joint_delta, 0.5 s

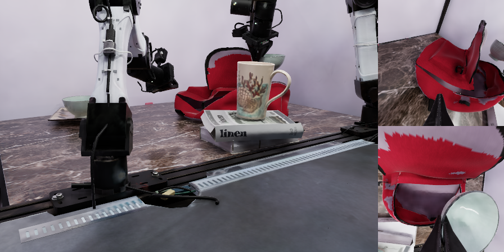R joints 50 101 99 -81 26 37, 292 -195 204, 39 -21 -90, 10 -96 26, 6. L joints -30 120 76 16 36 -7, 429 33 122, 31 -87 -37, -81 -45 38, 0. Camera -552 563 269, 83 -49 -25, -51 -86 -1

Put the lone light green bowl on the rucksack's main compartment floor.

R515544551513488485494
